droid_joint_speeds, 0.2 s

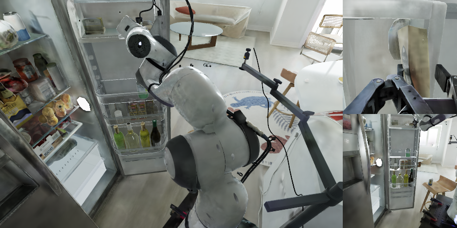R joints -18 -3 -16 -96 -55 166 -37, 619 -401 1487, 69 -70 -21, -15 14 -98, 49. Camera -34 215 1778, 46 -59 -67, -79 -61 0

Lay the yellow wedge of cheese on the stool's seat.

[0.01, 0.00, 0.00, 0.01, 0.08, -0.02, -0.06, 0.91]
